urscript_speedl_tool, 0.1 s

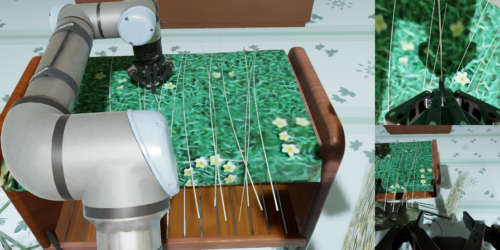R 323 418 375, 2 88 48, 100 1 -5, 88. L -128 648 818, 0 100 -1, 95 1 30, 1. Camera 662, -3 70 72, 100 5 0

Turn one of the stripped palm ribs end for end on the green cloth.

speedl(in_tool([0.000, 0.000, 0.000, 0.00, 0.00, 0.00]), a=5) # right
rq_move(0) # right
speedl(in_tool([-0.183, 0.007, -0.129, 0.00, 0.00, 0.00]), a=5) # left
rq_move(255) # left
